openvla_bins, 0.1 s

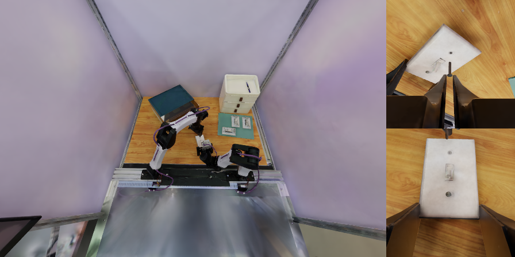R 75 147 988, -24 -63 74, 97 -23 12, 70. L 51 51 986, 0 51 86, 59 -69 41, 5. Camera 954, 0 -50 -86

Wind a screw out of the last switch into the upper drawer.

128 128 128 128 128 128 167 125 121 122 131 134 139 0
